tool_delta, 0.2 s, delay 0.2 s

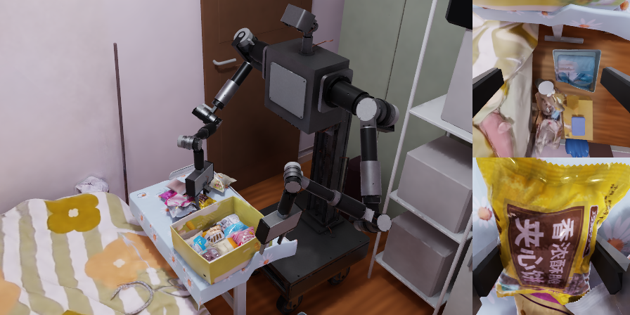R -153 1285 1546, 0 100 0, -49 0 -87, 51. L 117 1128 1115, -18 98 11, 77 7 63, 76. Camera 1316, 0 56 83, 100 0 0

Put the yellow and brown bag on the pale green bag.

R497500435500500500498 L504500502500501500499
